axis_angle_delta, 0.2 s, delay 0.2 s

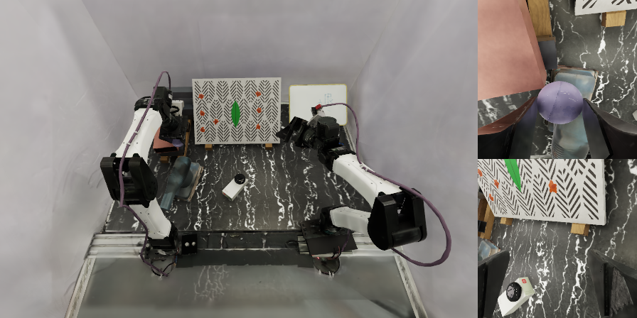R 348 -200 178, 84 38 -38, 10 -81 -58, 90. L 393 255 165, 36 -7 -93, -19 -98 0, 50. Camera -150 46 852, 52 -4 -86, -11 -99 -2

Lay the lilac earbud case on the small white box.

right position: 0.0 0.0 0.0
left position: -4.2 -4.6 1.2; rotation: -0.12 -0.41 -0.90 6.9; gripper: 0.8
